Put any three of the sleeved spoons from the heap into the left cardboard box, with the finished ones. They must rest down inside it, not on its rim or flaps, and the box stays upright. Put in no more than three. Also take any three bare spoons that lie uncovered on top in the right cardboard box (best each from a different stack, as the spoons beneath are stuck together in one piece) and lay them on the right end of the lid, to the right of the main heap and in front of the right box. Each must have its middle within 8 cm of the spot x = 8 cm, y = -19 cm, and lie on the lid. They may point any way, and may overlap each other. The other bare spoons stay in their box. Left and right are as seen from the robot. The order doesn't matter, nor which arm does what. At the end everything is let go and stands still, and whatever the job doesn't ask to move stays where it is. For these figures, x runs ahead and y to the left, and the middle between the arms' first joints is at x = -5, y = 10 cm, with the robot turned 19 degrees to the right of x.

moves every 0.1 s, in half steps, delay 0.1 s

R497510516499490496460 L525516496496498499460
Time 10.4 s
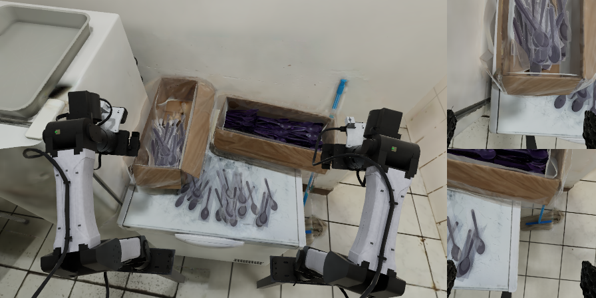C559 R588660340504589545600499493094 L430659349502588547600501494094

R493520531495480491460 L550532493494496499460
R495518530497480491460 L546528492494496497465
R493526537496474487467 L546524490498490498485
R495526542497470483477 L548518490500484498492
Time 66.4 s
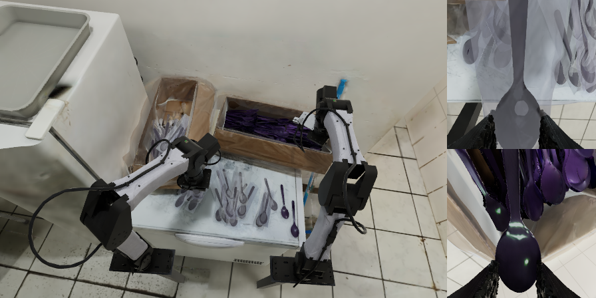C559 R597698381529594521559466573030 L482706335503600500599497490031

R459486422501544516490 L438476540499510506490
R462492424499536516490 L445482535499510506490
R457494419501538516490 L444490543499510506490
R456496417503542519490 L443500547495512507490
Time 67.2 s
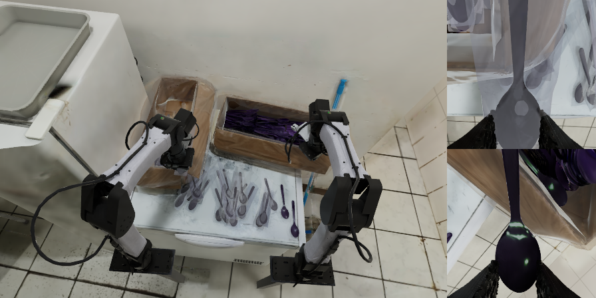C559 R588701363523597511583474549030 L468699351503600502599498490031

R460508436506528513490 L458508531497508506490
R464512441508530514490 L460508530495510505490
R461518442508532512490 L461508536497510506490
R456532429506534513490 L454508545497508506490
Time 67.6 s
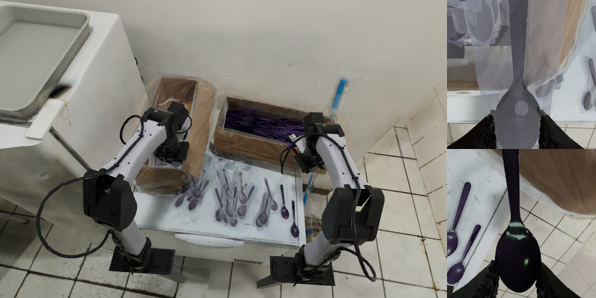C559 R583705353520598507590479538030 L463699357502600503599498490031

R463520445506526511490 L460510532495508505490
R465518447508528512490 L460512532495510505490
R463522445508530514490 L460514532495510505490
R457534432505534515490 L452516540495508505490
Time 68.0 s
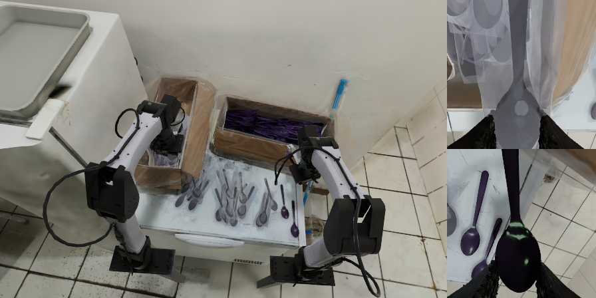C559 R578711344516599505595483526030 L458699364502600504599498489031

R465524445506528513490 L460516530495508505490
R465524447506528511490 L463520528495508505490
R463526445506530513490 L463524526495508503490
R457536432505534515490 L459528536495508503490
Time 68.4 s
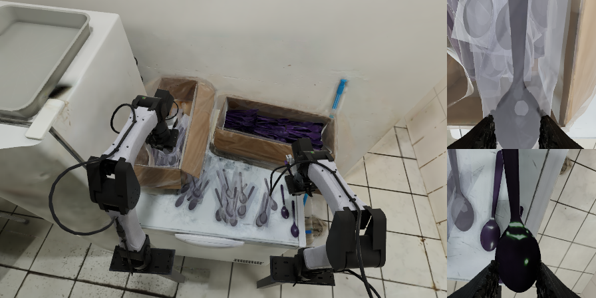C559 R573717335512599504598487515030 L453700370502600504599499489031

R467526445504528513490 L465526528495506503490
R467528447504530513490 L474534524495508503490
R465532447506532513490 L478544519497508504490
R459542432504534515490 L478554523500508502490
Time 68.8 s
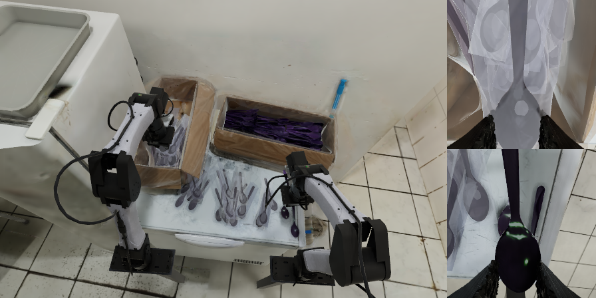C559 R568723326508600503600492502030 L449703374501600502599499489031

R467530445502528513490 L480550521500506502490
R473538459504528511490 L483560513498506502490
R475548467505526509490 L486564508495506503490
R476556463503522509490 L489568504495506503490
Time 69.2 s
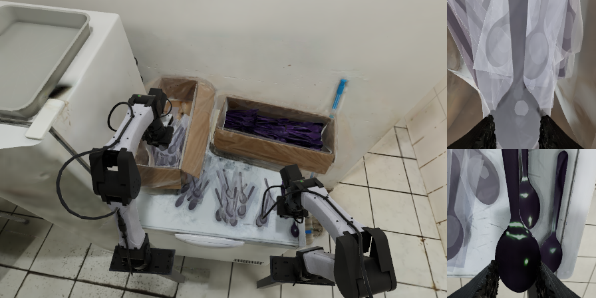C559 R564730318504600503600496491030 L447707377501600504599499488031

R482536475503518509490 L489556502495504503490
R486530489505514507490 L487552502497504504490
R489530496505508505490 L487548502
R492536490501506504490 L488550500497504504490
